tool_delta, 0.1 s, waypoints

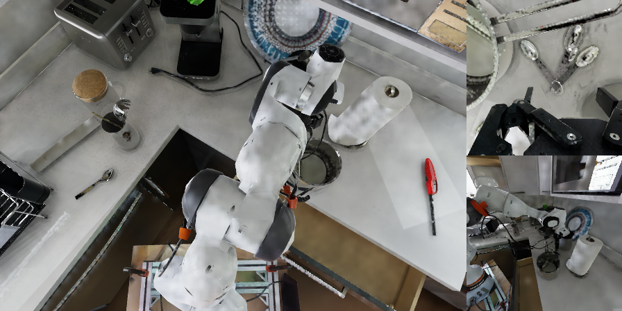R 242 923 479, -1 100 -1, -53 0 85, 88. Camera 1015, 0 94 34, 100 0 0

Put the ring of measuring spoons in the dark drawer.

R505499568500499499500
